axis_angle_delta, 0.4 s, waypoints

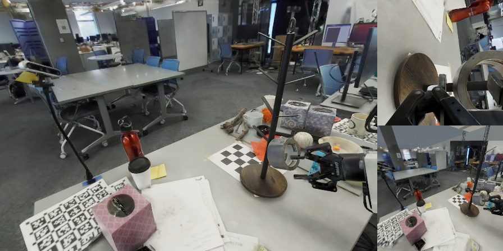R 587 -52 139, 86 39 -31, 39 -12 91, 58. Camera 441 472 539, 70 -55 -46, -64 -77 -6

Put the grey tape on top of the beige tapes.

position: 1.9 -0.3 -1.1; rotation: 0.61 0.75 -0.25 1.8; gripper: 5.8
